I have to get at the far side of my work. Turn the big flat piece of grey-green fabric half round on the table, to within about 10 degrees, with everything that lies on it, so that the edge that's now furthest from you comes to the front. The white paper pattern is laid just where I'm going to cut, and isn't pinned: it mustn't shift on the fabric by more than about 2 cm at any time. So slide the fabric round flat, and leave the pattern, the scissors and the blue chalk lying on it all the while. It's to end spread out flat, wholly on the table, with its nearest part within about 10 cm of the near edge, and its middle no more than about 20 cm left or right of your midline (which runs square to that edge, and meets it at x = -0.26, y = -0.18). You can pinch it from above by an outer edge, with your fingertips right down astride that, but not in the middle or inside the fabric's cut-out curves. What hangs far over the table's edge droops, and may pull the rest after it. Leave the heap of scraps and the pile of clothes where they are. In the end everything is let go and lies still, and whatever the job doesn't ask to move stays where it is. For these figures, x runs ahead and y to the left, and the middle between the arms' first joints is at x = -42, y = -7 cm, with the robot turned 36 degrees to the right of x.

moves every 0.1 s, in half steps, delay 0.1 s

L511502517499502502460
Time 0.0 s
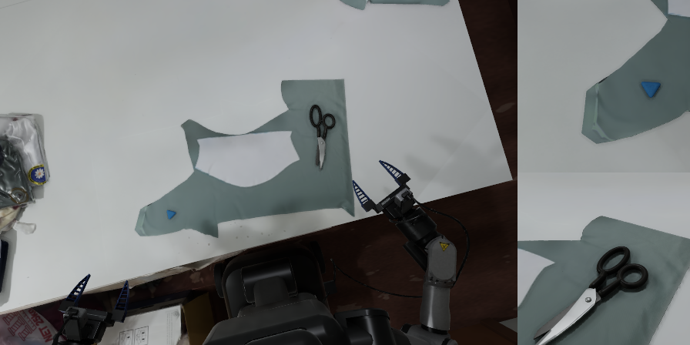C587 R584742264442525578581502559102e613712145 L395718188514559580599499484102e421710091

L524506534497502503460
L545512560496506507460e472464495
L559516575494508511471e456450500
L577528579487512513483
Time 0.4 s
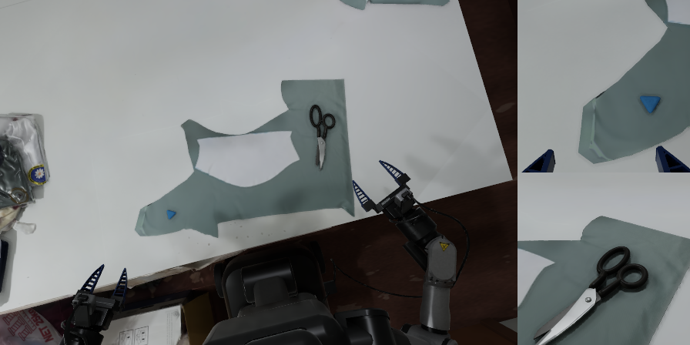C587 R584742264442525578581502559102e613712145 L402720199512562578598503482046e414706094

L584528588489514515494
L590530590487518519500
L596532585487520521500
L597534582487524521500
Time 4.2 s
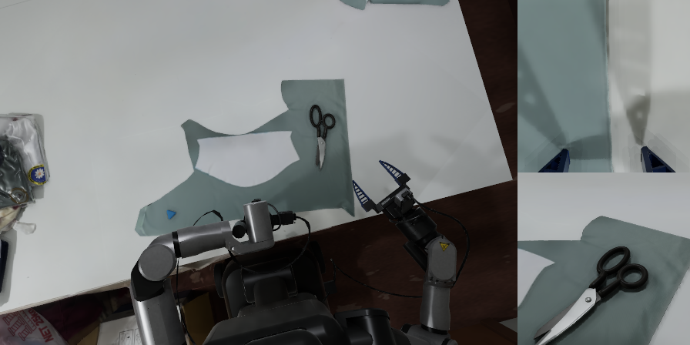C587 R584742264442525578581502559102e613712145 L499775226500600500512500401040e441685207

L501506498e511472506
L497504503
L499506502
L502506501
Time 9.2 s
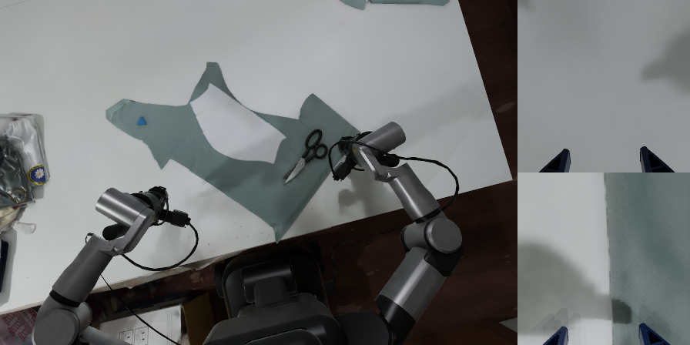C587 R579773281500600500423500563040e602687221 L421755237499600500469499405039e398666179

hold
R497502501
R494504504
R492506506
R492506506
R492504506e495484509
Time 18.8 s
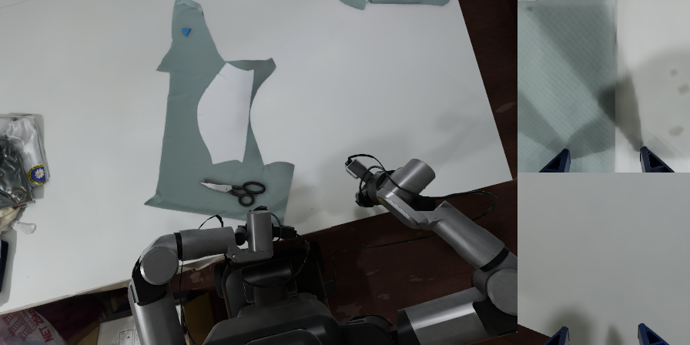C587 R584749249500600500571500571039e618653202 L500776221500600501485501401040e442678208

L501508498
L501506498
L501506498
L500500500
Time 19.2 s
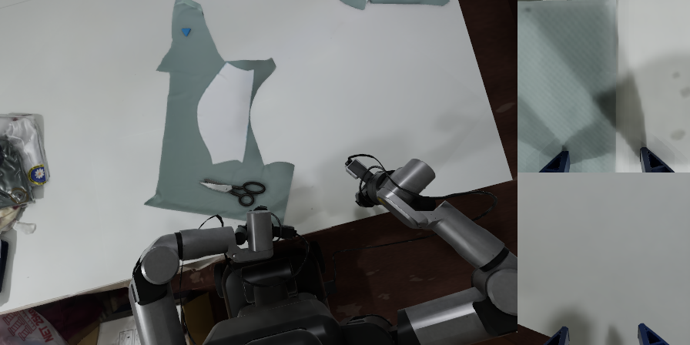C587 R584749249500600500571500571039e618653202 L500776221500600501485501401040e442679208

hold
L500498500
hold
L501500498500500500460
L501502498500500500460
L500502500500500500475
L500502500500500500491
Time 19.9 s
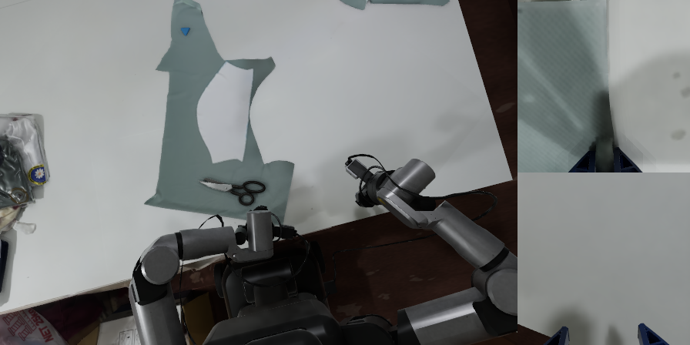C587 R584749249500600500571500571039e618653202 L500776221500600501485501401009e442679208

L498502499500500500492
L499502497500500500492
L486494497500504500492
L472486497500508500492
L446490496500514500492
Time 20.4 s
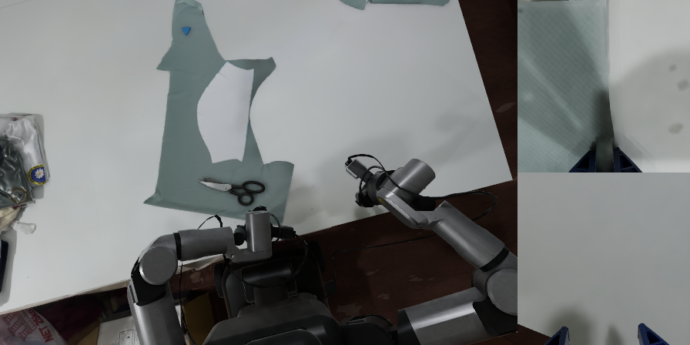C587 R584749249500600500571500571039e618653202 L498776221500600501483501401009e440678208

L428496494500520500492
L404500490500526500492
L392500489500530500492
L386500488499530502492
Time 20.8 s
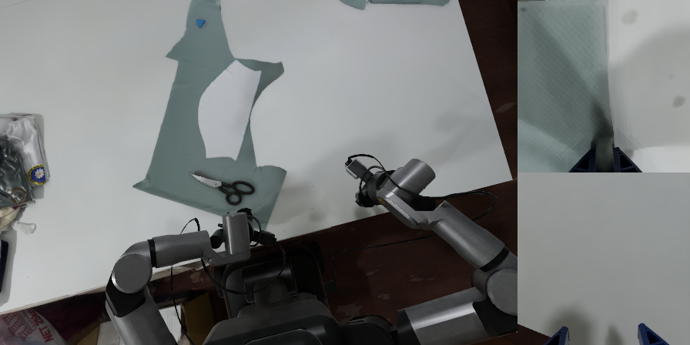C587 R584749249500600500571500571039e618653202 L479775220501600501463501407009e424675201

L386500488499530502492e406496441
L387500489500530500492e409502433
L389500490498528499492
L391500492498530499492
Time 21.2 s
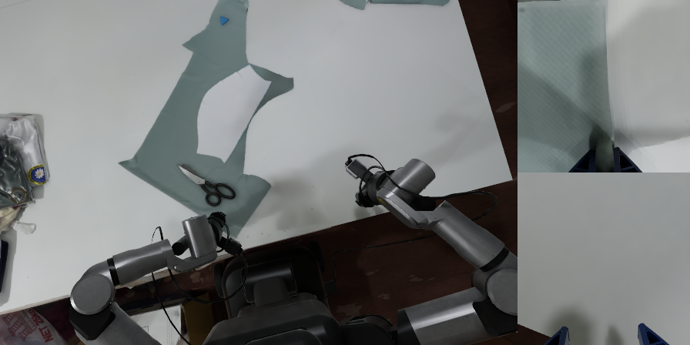C587 R584749249500600500571500571039e618653202 L456775218500600501442501419009e406672189

L389500492500530500492
L387500491500528500492
L386500493500528500492e451498426
L386500493500528500492e461502430
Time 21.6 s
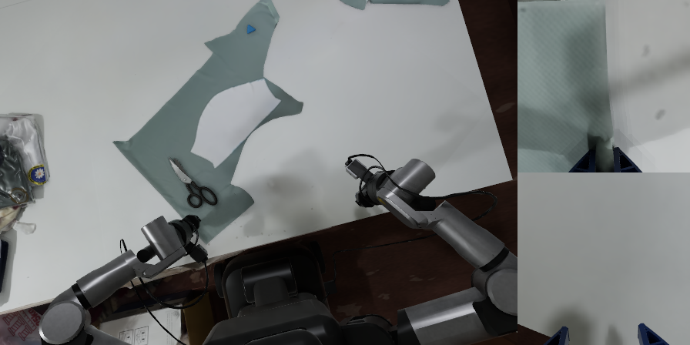C587 R584749249500600500571500571039e618653202 L436775217501600501425501434009e396669177

L388500494500526500492
L391498497500526500492
L389498498500528500491
L387500497500530500492
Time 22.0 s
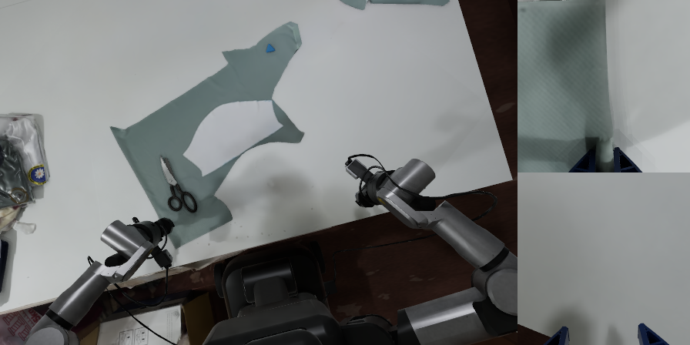C587 R584749249500600500571500571039e618653202 L410775216501600501410501456009e390668165

L387500497499528502492
L389500498499528502491
L390498501500530500492e493520483
L403498501500524500491e495524490
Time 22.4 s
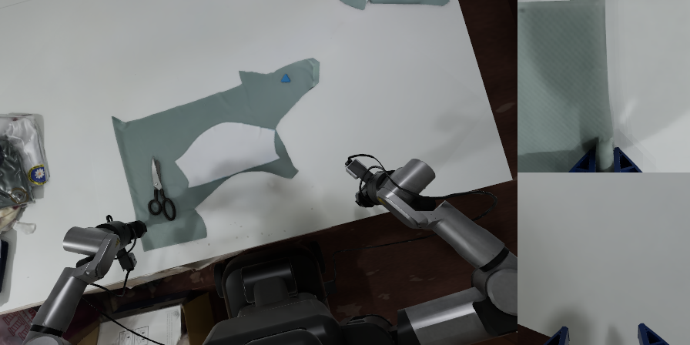C587 R584749249500600500571500571039e618653202 L387775216500600500402500481009e389669161

L418500499500518500492
L444500502500514500491
L461500502501510498491
L482500502
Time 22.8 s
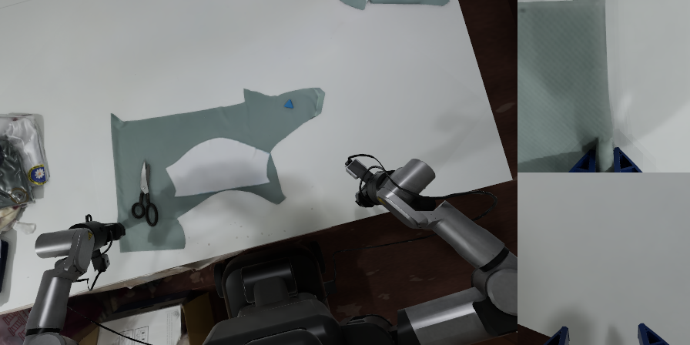C587 R584749249500600500571500571039e618653202 L374775215500600500400500491009e388672160

L496500501
L504498501
L504498501
L503498503
L503498503
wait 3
L502498501500500500531
L502496501500500500531
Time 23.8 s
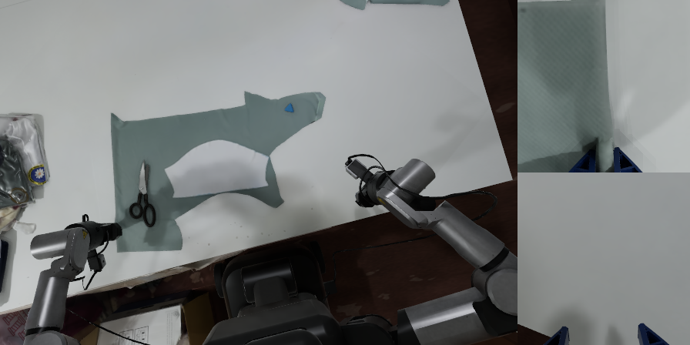C587 R584749249500600500571500571039e618653202 L373775216501600500400501492013e388673160

L499480497500500500523
L497464497501500503505
L489436483
L484416467
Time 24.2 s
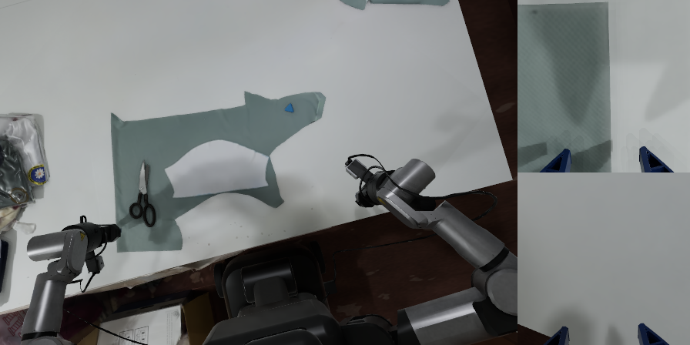C587 R584749249500600500571500571039e618653202 L373770214501600500400501492039e388670157

L476412454
L476420445
L477438450
L479452457
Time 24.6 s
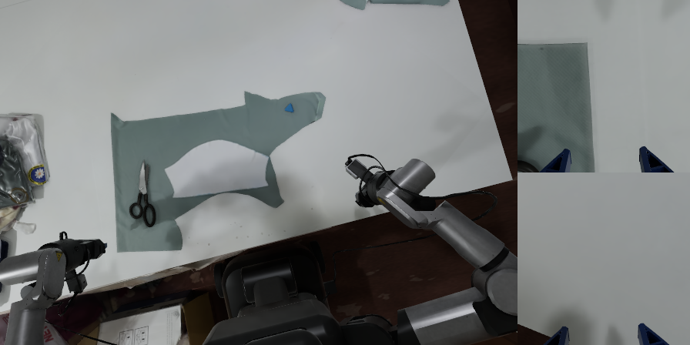C587 R584749249500600500571500571039e618653202 L368752203500600500400500492039e387660146

L486470468
L489480477
L497490490
L499496497
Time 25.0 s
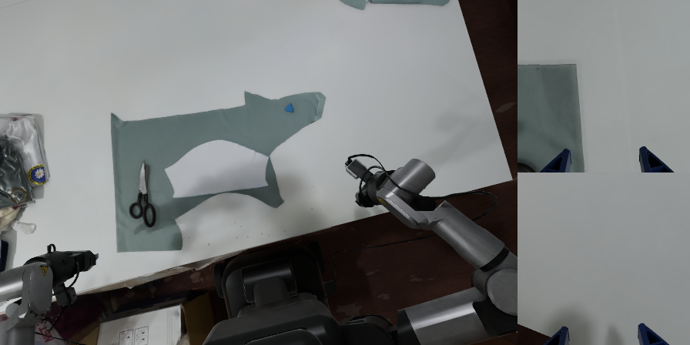C587 R584749249500600500571500571039e618653202 L366748198500600500400500492039e387657140

hold
hold
hold
hold
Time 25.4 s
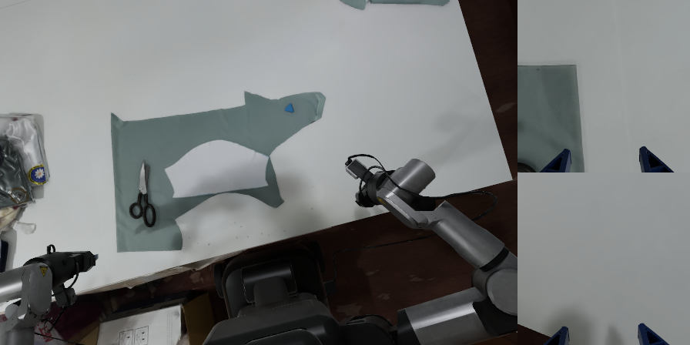C587 R584749249500600500571500571039e618653202 L366748198500600500400500492039e387657140

hold
hold
hold
hold
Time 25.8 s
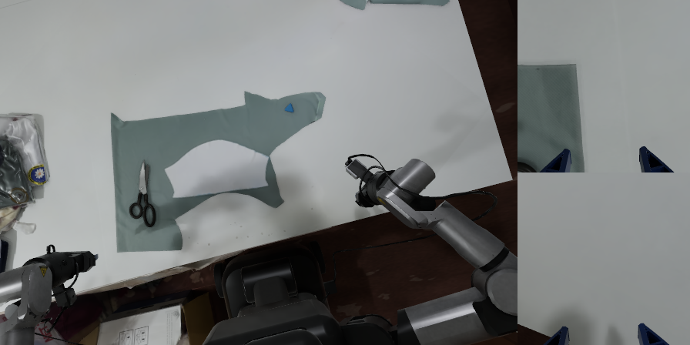C587 R584749249500600500571500571039e618653202 L366747198500600500400500492039e387657140

hold
hold
hold
hold
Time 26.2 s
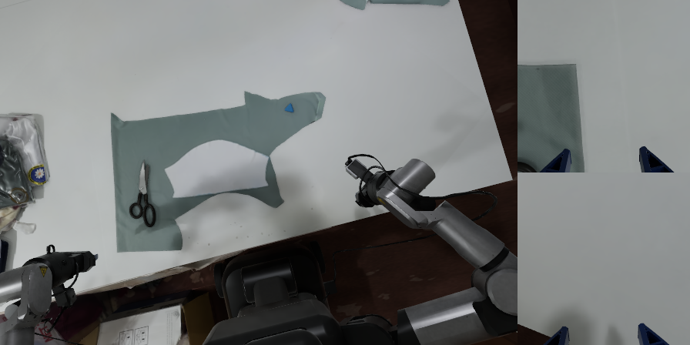C587 R584749249500600500571500571039e618653202 L366747198500600500400500492039e387657140

done
